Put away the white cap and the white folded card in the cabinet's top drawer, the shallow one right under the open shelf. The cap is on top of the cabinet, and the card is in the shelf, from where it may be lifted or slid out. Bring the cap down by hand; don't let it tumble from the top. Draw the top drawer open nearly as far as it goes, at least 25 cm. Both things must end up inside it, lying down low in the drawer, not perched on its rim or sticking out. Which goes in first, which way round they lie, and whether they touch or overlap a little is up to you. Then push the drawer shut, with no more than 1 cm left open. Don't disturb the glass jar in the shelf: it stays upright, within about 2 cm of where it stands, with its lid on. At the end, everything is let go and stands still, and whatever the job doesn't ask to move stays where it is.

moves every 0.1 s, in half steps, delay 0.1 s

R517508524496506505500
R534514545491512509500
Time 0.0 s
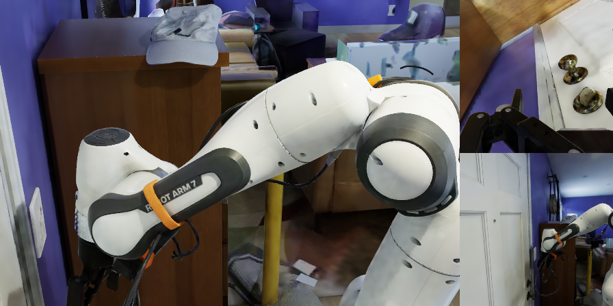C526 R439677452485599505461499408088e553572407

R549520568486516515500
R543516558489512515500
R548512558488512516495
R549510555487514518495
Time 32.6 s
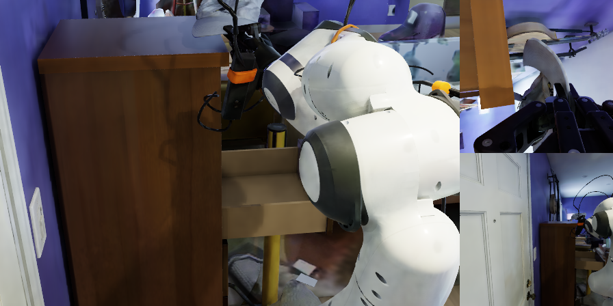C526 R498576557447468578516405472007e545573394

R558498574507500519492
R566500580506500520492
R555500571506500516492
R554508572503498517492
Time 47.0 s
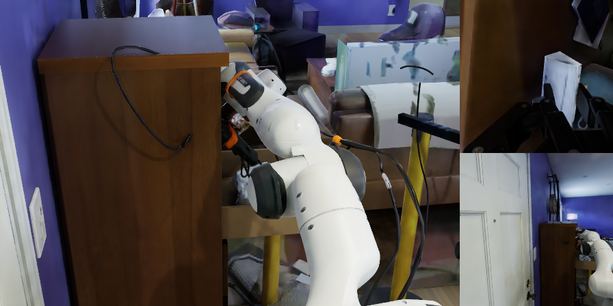C526 R465679593427568490437428470029e534630482

R501510494
R501512494
R501512494
R501512494
R501512494
R501512494
R501512494
R501512494
R504510495500498500494
R507510495500498500494
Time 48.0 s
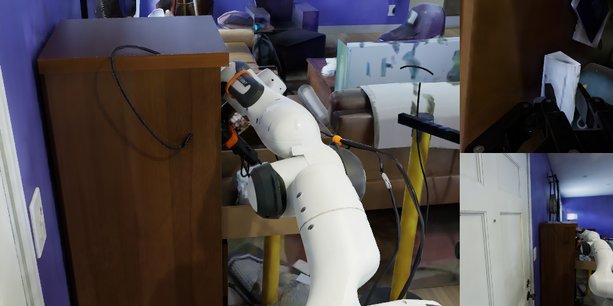C526 R465679593427568491437428470027e534630482

R512508494500498500490
R513514495500498500495
R516514494500498500491
R514514493500496500495
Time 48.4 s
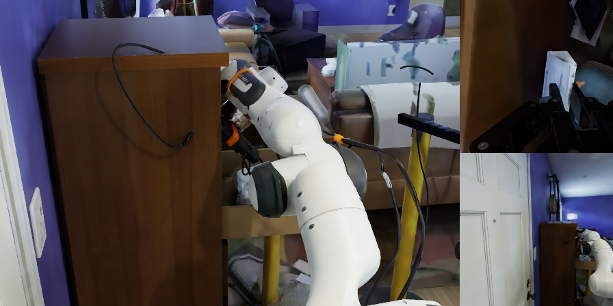C526 R466677594427568491437428470017e535630481

R516508494500496500491
R518506495500496500492
R522506495500496500484
R524504496500496500484
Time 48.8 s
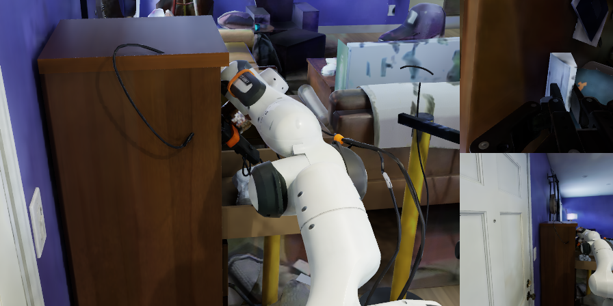C526 R466678594427568491437428471015e535629481

R524504496500496500484
R524504496
R535492492
R543480489
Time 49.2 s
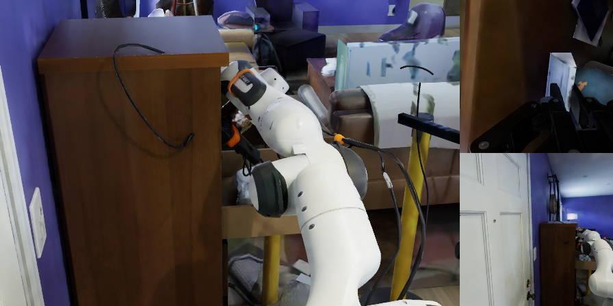C526 R467678594427568491437428471015e535629481

R546476487
R544474483
R536472480499494502490
R530470479499494502490
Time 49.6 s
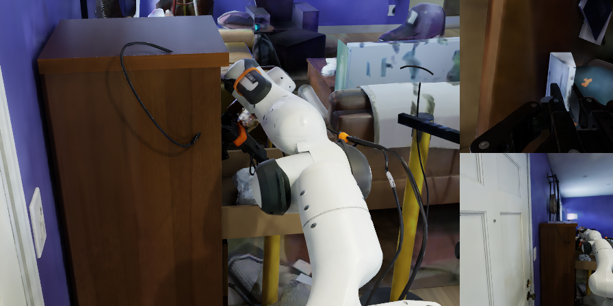C526 R472677595427568492436429471015e537628481

R526470477499494502490
R526470479500494500490
R523472480500494500490
R518476480500494500490
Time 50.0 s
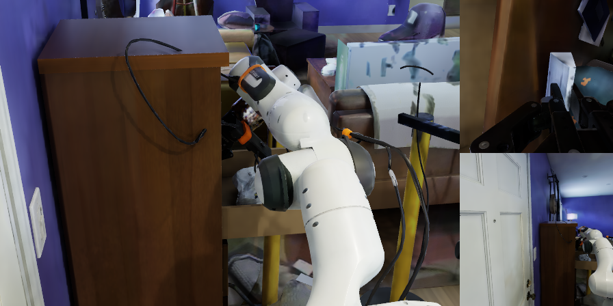C526 R474676594427568492436429471015e538626481

R516478481499494502490
R513480482499494502490
R510482483499494502490
R510480483501494503490
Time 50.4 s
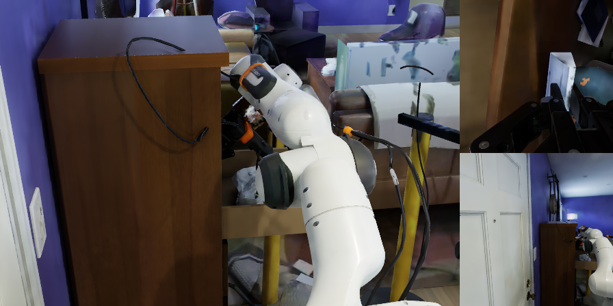C526 R475675594427568492436429472014e538625480

R510480485501494503490
R509480486
R507486490
R503492495
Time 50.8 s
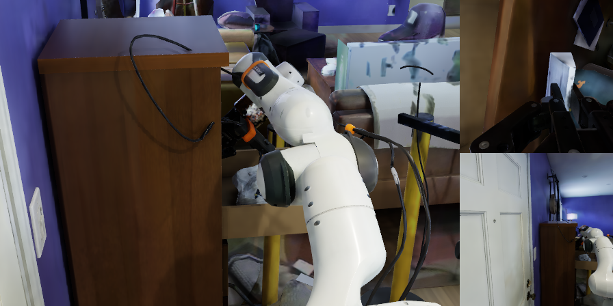C526 R476674592427568490437428470014e538623480

hold
R496504500
R495504502
R494502504
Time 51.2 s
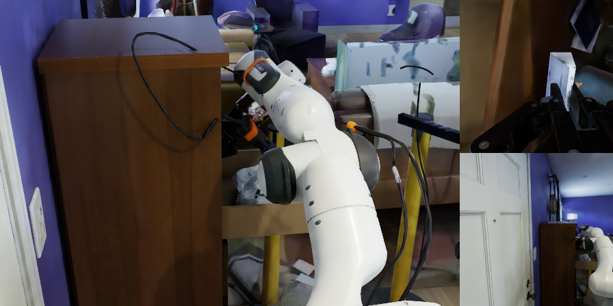C526 R477673591427568490437428470014e539622479

R496500505
R496498505
R496500505
R496500505
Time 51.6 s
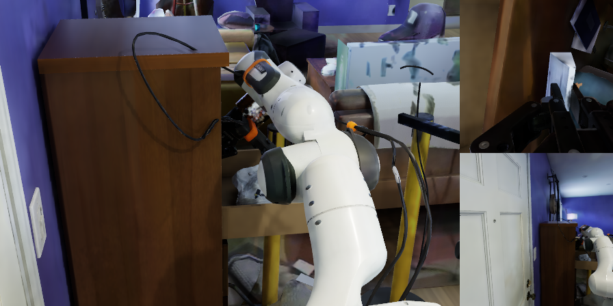C526 R477673591427568490438428470014e539622479

R497500505
R497502505
R499502506
R499502506
R499502506
R499502506
R500502504
R500502504
R500504504
R500504504
R499502502
hold
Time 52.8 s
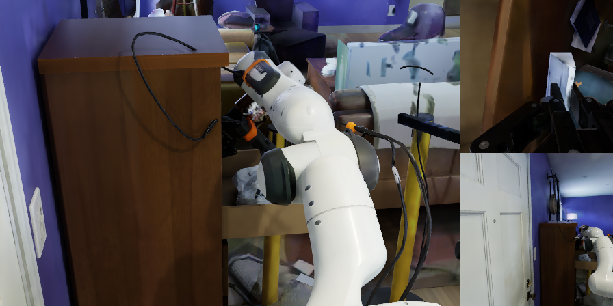C526 R477673592427567490438428469014e539622479

hold
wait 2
R531500499499502493490
R562500501500504487490
R573498500501506485490
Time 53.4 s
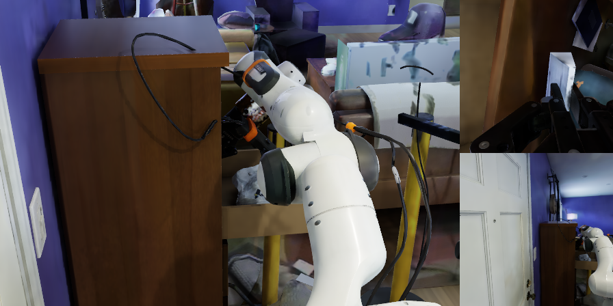C526 R478673592428568491437429470014e539622479

R588496493500506482490
R595492486498506481490
R589492481497504483490
R593506473495506478490
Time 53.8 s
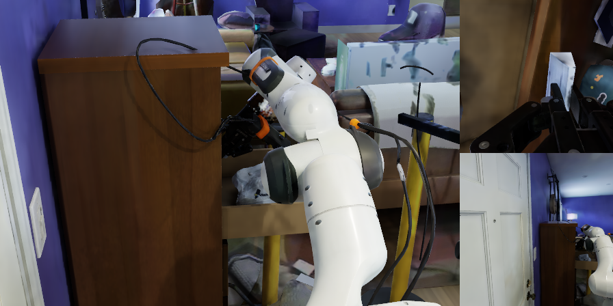C526 R489674595433574495430435471014e541620479

R593520467495508473490
R574522467495506478490
R542544463497506479490
R513564460498506477490
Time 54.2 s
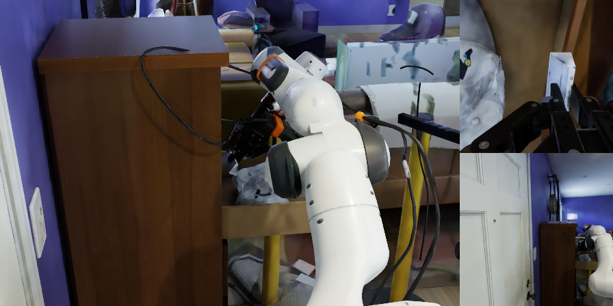C526 R501676595441580497423442474014e542617477

R499558460498504481490
R486568456496504480490
R484572455496504480490
R493552459496504485490
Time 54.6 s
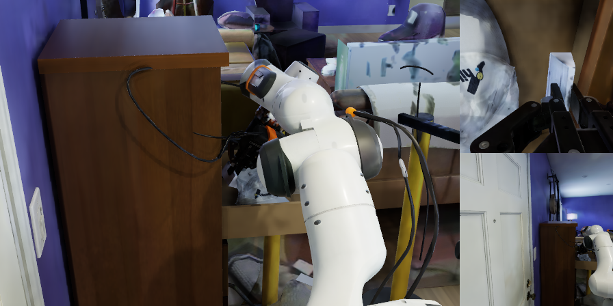C526 R500686594448585499417449476014e538614475

R495556460495504487490
R498562462496506489490
R504570464496504489490
R506578465495504491490
